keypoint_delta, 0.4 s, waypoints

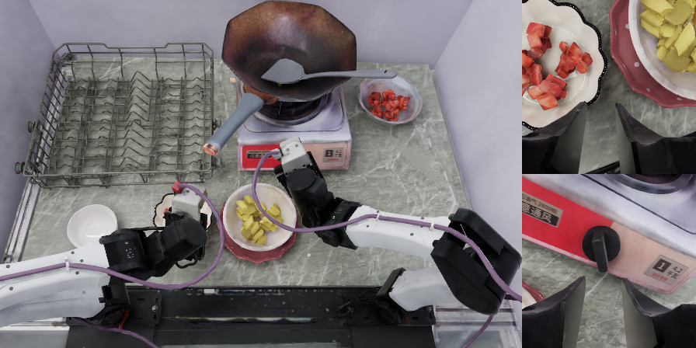R 125 840 481, -15 36 92, 88 -38 29, 35. L -105 872 324, 30 66 69, 95 -14 -29, 29. Camera 956, 4 87 48, 100 -4 0

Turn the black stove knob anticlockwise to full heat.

R500500500504497501496500498 L467500507522519453554494488
